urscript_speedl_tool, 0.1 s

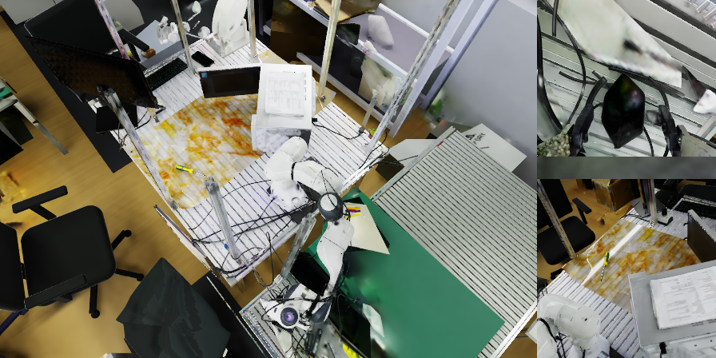R 87 1736 164, 4 99 10, -90 -1 43, 72. Camera 1745, 0 89 46, 100 0 0

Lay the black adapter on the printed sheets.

speedl(in_tool([0.009, 0.001, 0.036, 0.00, 0.00, 0.00]), a=5)
rq_move(25)
